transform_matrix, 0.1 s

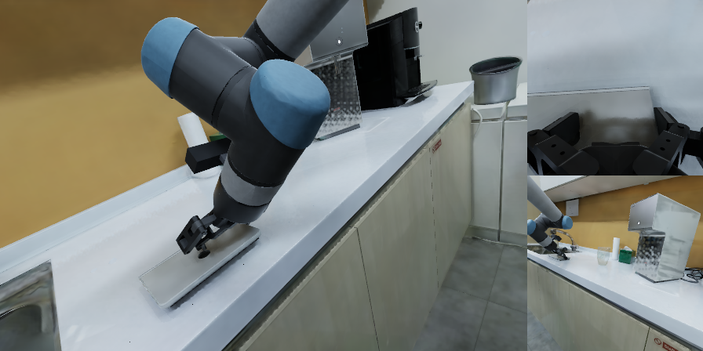R 568 306 22, 72 8 -69, 0 -99 -12, 85. Camera 199 468 239, 75 -58 -33, -66 -70 -27
matrix: 0.698 0.001 0.716 0.568 -0.085 -0.993 0.084 0.306 0.711 -0.119 -0.693 0.022; gripper: 0.085

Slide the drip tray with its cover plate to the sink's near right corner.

matrix: 0.694 0.001 0.720 0.569 -0.087 -0.993 0.085 0.362 0.714 -0.122 -0.689 0.024
